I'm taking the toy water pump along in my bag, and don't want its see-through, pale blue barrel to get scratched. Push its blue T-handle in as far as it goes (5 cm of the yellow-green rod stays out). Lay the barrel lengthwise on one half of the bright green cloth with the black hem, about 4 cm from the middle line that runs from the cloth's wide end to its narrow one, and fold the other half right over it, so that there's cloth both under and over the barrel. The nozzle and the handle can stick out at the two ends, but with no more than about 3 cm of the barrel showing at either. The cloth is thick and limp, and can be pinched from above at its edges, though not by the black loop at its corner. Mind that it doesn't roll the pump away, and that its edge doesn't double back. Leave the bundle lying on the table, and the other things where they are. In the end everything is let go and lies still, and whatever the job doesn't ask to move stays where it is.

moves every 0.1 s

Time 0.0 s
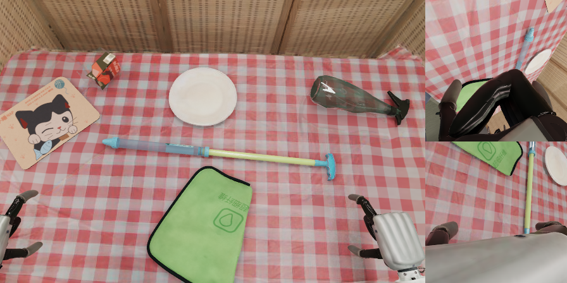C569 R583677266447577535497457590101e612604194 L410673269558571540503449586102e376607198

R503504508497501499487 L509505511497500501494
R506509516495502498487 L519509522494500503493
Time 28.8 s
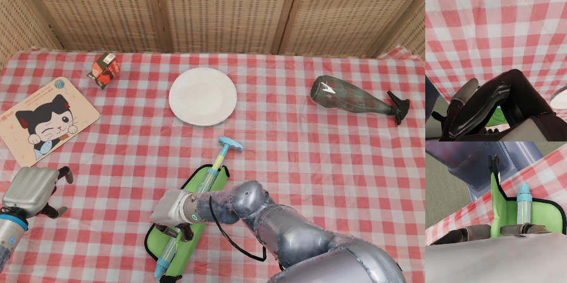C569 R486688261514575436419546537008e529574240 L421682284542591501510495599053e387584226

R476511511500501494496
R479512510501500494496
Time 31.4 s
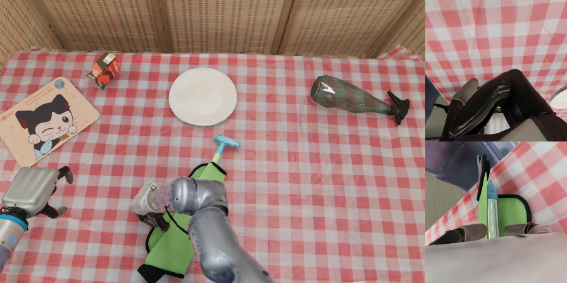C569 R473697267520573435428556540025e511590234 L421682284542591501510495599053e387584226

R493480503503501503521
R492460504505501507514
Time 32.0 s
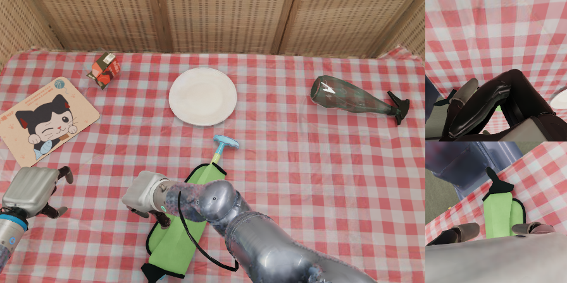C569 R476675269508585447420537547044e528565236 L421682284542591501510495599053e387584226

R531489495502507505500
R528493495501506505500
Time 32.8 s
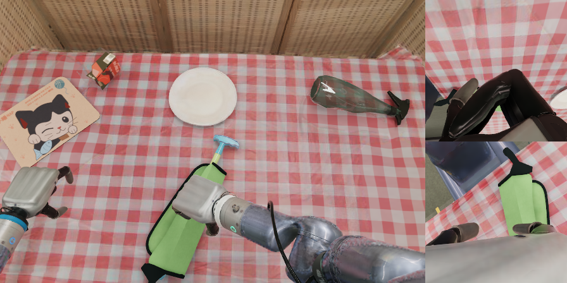C569 R499672266495590457421523557046e549559238 L421682284542591501510495599053e387584226

R536500498504504504505
R535499498504504504505
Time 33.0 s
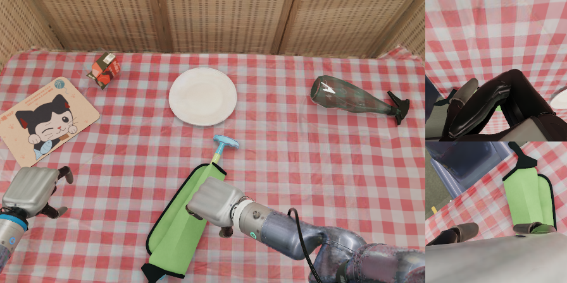C569 R506672266491591460422519560047e554559238 L421682284542591501510495599053e387584226

R533500498504504503500
R521500499503502502500
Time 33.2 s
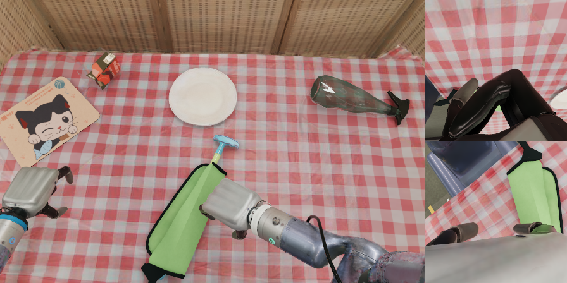C569 R512672265489592463423516562048e558560238 L421682284542591501510495599053e387584226

R517500499502502502500
R517499500502501502500
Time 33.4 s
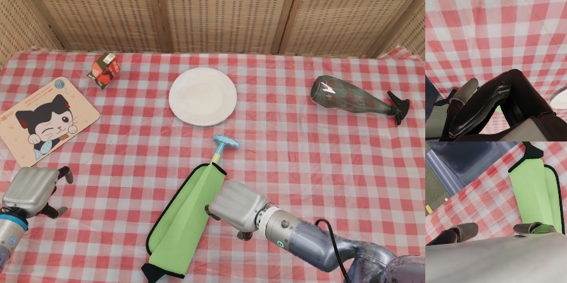C569 R515672265488593465423513562048e561560238 L421682284542591501510495599053e387584226

R518500500501502502500
R515500500502502501500
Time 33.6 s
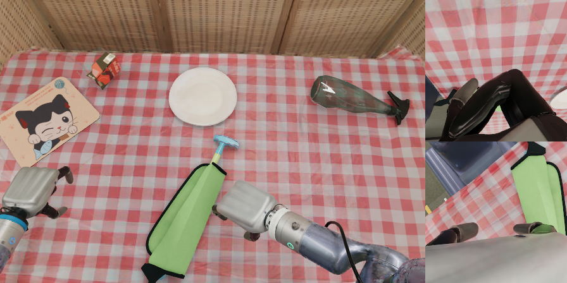C569 R517672265486593465423512563048e564561238 L421682284542591501510495599053e387584226

R512500500
R509500499501501501500
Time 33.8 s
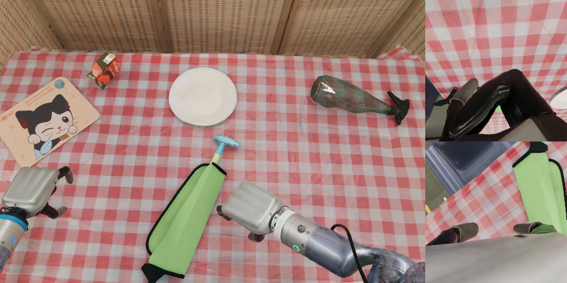C569 R520672265486593467424511564048e566561237 L421682284542591501510495599053e387584226

R508500500
R509501500501501501500
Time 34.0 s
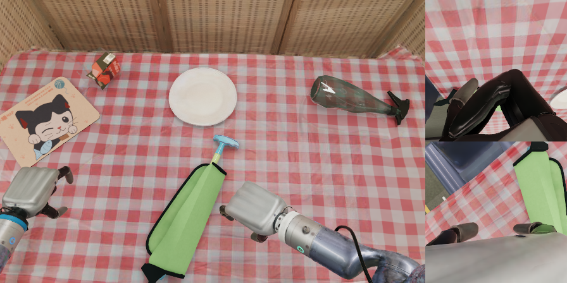C569 R521672265485593467424510564048e567562237 L421682284542591501510495599053e387584226

R509500500
R508500500
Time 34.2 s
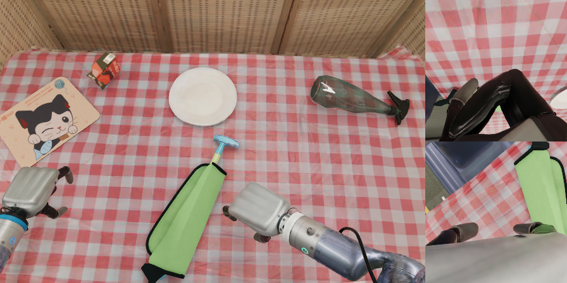C569 R523672264484593468424509564048e568562237 L421682284542591501510495599053e387584226

R505500501
R503501501
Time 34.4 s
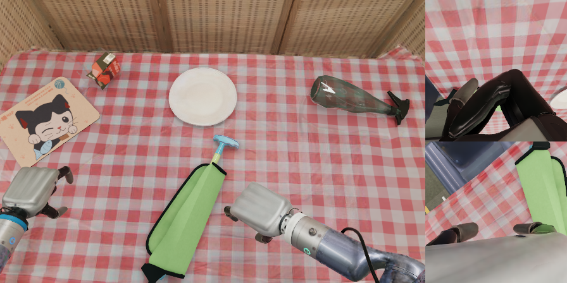C569 R523672264484593468424509564048e569562237 L421682284542591501510495599053e387584226

R502501501
hold
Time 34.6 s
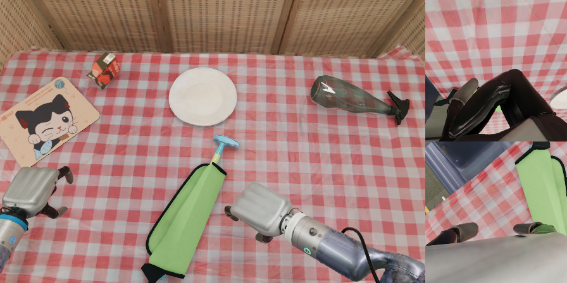C569 R523672264484593468424509564048e569562237 L421682284542591501510495599053e387584226

hold
hold
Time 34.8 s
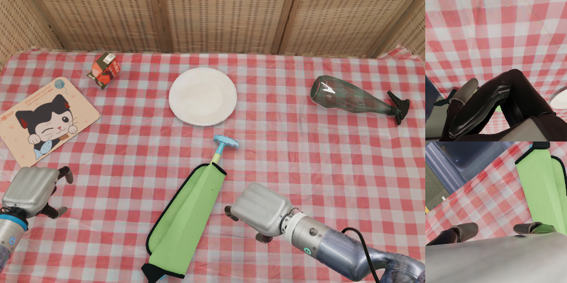C569 R524672264484593468424509564048e569562237 L421682284542591501510495599053e387584226

hold
hold
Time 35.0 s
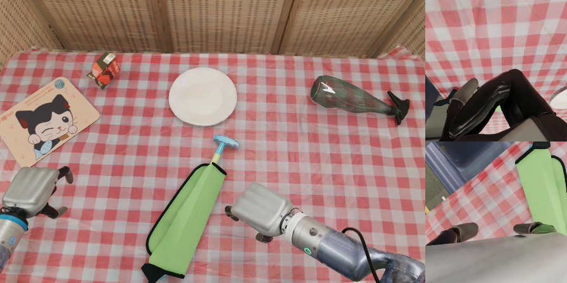C569 R524672264484593468424509564048e569562237 L421682284542591501510495599053e387584226

hold
hold
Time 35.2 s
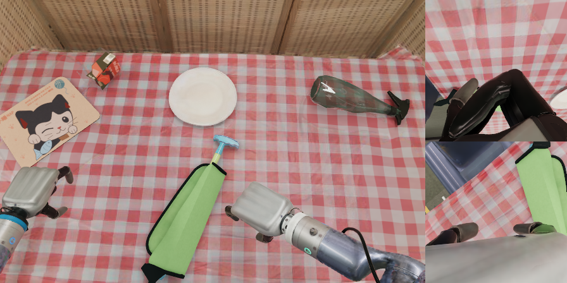C569 R524672264484593468424509564048e569562237 L421682284542591501510495599053e387584226

hold
hold
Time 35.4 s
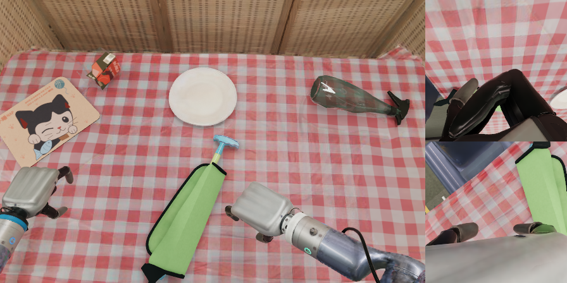C569 R524672264484594468424509564048e569562237 L421682284542591501510495599053e387584226

hold
hold
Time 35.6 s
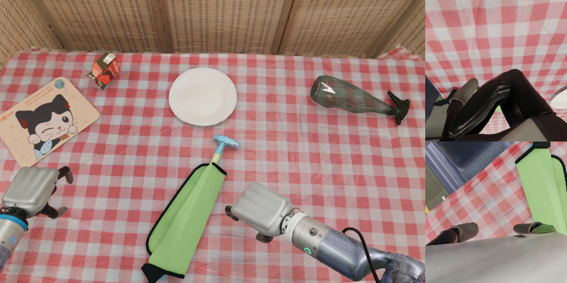C569 R524672264484594468424509564048e569562237 L421682284542591501510495599053e387584226

done
